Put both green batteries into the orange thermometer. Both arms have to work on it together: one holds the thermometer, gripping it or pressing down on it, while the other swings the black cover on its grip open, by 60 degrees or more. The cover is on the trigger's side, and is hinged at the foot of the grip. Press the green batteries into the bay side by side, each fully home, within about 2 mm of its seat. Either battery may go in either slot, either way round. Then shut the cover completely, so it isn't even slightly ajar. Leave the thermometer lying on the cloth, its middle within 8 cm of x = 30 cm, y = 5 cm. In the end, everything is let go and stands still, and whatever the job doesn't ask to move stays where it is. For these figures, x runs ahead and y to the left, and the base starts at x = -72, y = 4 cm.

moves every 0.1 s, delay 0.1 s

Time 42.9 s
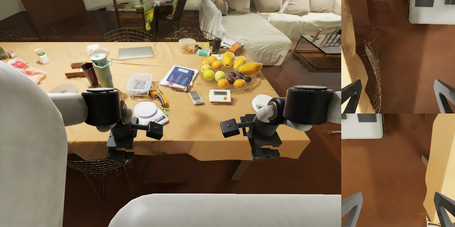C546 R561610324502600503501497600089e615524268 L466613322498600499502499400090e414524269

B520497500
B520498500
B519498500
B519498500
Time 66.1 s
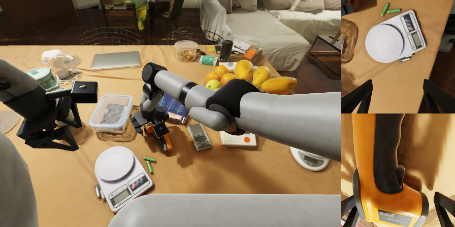C545 R483637362502600507415506447089e532555308 L450580308526596506525500403063e426500221

R501502500
R501502499
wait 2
R501501501500499501500
R501502502
R501502502500500500460
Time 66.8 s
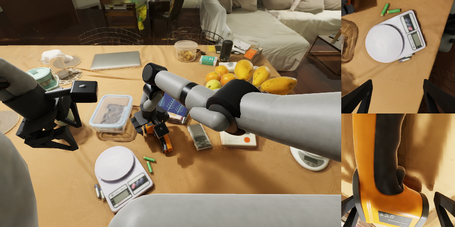C545 R483637361501600506416505447089e532555308 L450579308526596506525500403063e426500221

R501501502500500499460 Le500510497
R501501502500500500460 Le500510497
R500502501500499500460 L500502502
R499501500500499500460 L500502500
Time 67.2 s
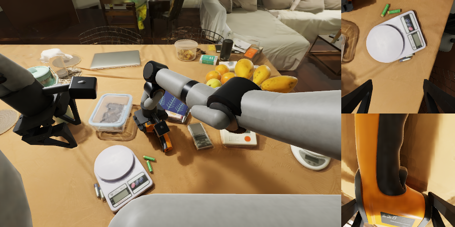C545 R479634360501600506415505447072e528552306 L445575306526596506524500403063e422498218

R500501500500499500460
R501486497501502503490
R501470495502504506490e542477509
R509465501503505505490e546475509
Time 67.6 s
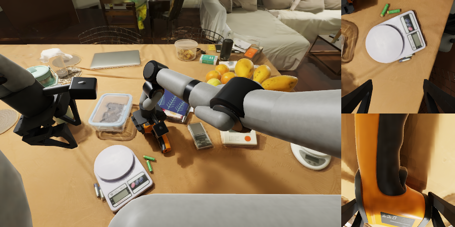C545 R477633358498600506416501446072e531551306 L445576306526596506524500403063e421498218

R517460501503507506490e556478509
R519462501504508507490e559483505
R517470504504507506490
R519477502505508508490 Le497508498
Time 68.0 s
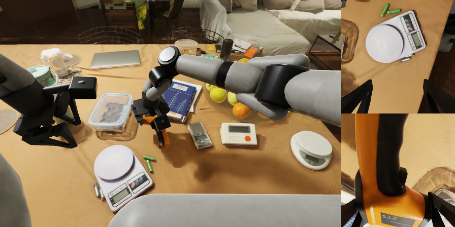C545 R479618356488599510412494453072e551545308 L445575306526596506524500403063e421499218

R519480496506509513490 Le497509498
R524488494505510514490 L499497504
R528496497505512514490 L499498503
R526501494504511515490 L500504498
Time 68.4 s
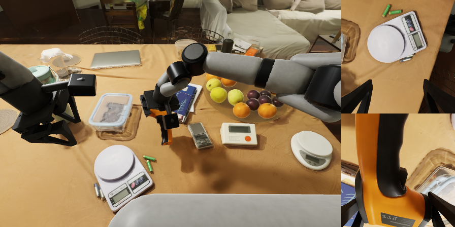C545 R486609355472594522409481464072e572543304 L445574307526596507524501403063e421500218

R525501493505510515490 L500505497
R526499495505510515490
R525499493505510514490
R525499494505510514490
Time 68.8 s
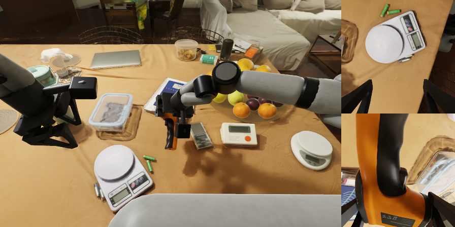C545 R494607352456584533411463475072e591547294 L446575306526596506524500403063e421500218

R523499493505510515490
R524498494506510515490
R523499491505510515490 Le498507499
R520499493504508513490 L514501504500499500500e496506506
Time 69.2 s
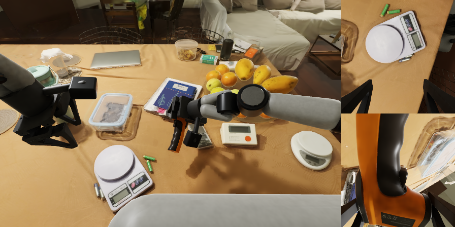C545 R503605349445569546418446484072e603548283 L446576306526596506524499403063e421500218

R517499494504507511490 L529498511502498500500
R515497495505507510490 L542499511502499498500
R513497493504506510490 L540504506500497497500
R514498494504506510490 L538503507500497498500
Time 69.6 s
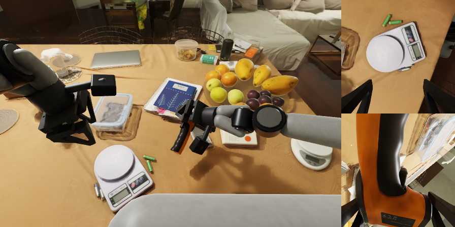C545 R510604347440557556426434489072e609548274 L456576309527596508529500404063e419501224

R514497495504506510490 L539504507500498498500
R514497494504506510490e506495489 L539505506500498498500
R514497494504506511490e505494490 L538506504499497498500
R514496495505506510490 L538505505499498498500e507492536
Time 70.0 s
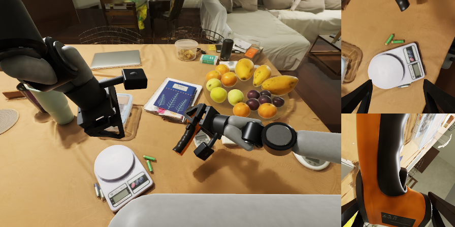C545 R515604344438546564436424492072e612548268 L470576313528595512534502406063e418500237

R516493499506507510490 L539506505499498498495e510491537
R513494495505506510490 L535502509501497499495
R513498493503506510490 L536500510501498499500
R513497494504506511490 L534505506499497500500
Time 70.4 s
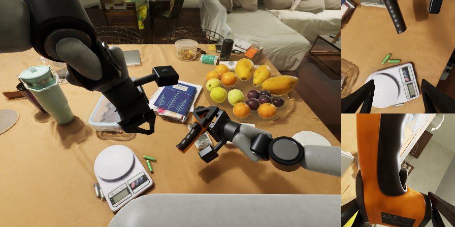C545 R522602343440532573446416492072e614548265 L486577316532594514538501407058e421498251

R513496494504506511490 L534507505498497500500
R513497494503506511490e501501495 L534507505499497499500
R513495494504507511490e501502496 L533508506499497499500
R515496495505507510490 L535509506499497499500
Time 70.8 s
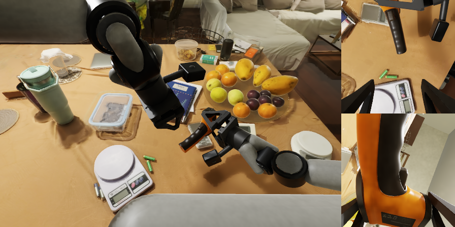C545 R527601340442520579459409493072e615549262 L500578319532593516542501409058e426499266

R515494497505507510490 L535507507500497499500
R515496495504507511490 L532514506499498500493e528498530
R514495495504506511490 L527520507499498501493e529498526
R513495496504506509490 L521521505
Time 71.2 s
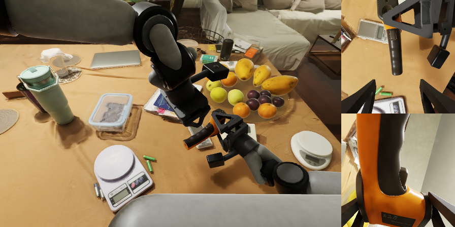C545 R533598339449507586472404491072e615552259 L514581323534593517546499411052e434500279

R507502492502503505490 L513511503
R500508490499500503490 L506513502e516493506
R498502496 L502517503498498502500e517492505
R498494500 L503515502
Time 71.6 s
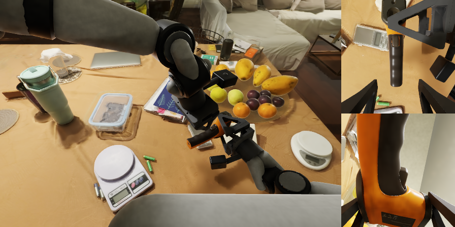C545 R537600337453503588478403491072e616558252 L519587324533593516547499412050e440500284

R498495500 L505510503
R499496500 L501511502
R499497500 L499511502e515490499
R499498500 L498511501e517487498
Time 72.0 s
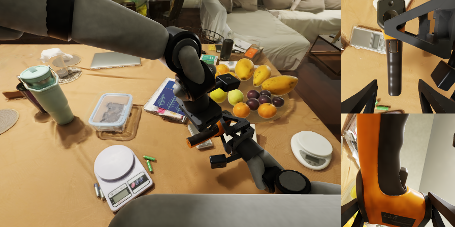C545 R536599338453502588478403490072e616558252 L521590325533593516547499412050e444500287

L499505502
L501504504
L498507502
L498507502500500502500e514490498
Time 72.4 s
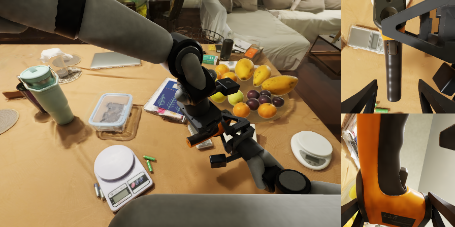C545 R536598338453501588478403489072e616558252 L522592325532593516547499411050e448498287

L497506501e513490497
L496502501
L497500502
L497501502
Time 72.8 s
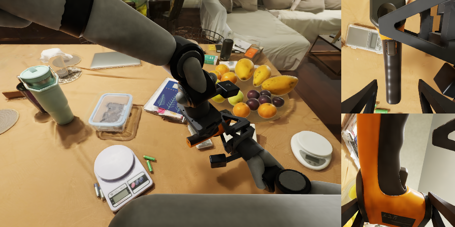C545 R536598338453501588478403489072e616558252 L522594325531594515546499411050e451496287

L496501502
L497501501
L497502500
L499502500
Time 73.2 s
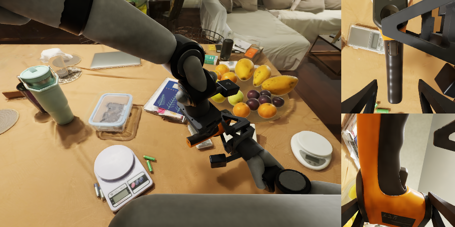C545 R536598338453501588478403489072e616558252 L522593326531594516546499411050e451495286

hold
hold
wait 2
L501512503499499500495
L502523506498499500495
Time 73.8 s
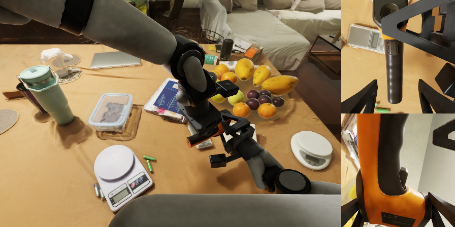C545 R536598338452501588478403489072e616558252 L522594326531594516547500412049e452496287

L503527504
L502525501498500500500e511510511
L502519501e511505507
L502514499
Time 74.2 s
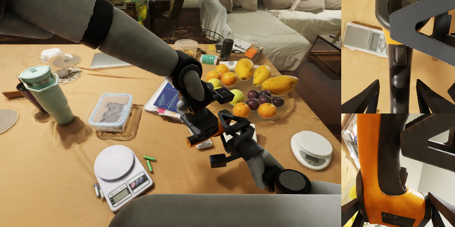C545 R536598338452501588478403489072e616558252 L522603328530594514548498413045e454500291

L503507499499501500495
L502504499499501500495
L501502498500500500492
L500502498500500500492
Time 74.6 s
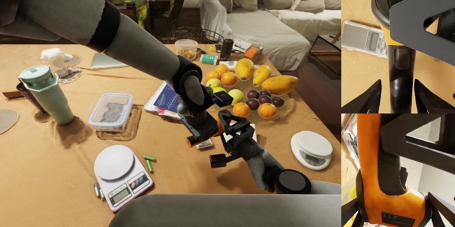C545 R536598338452501588478403489072e616558252 L522605329530594514548498412039e456500292

L501502498499500499492
L501502499500501500492
L500502499500500500492
L499501500500500500492
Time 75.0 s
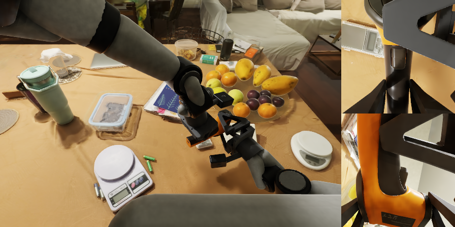C545 R536598338453501588478403489072e616558252 L523605328531594513548497412029e456501292

L499501500500500500495
L499501500500500500495
L499498500501500498506
L499495500502500497500
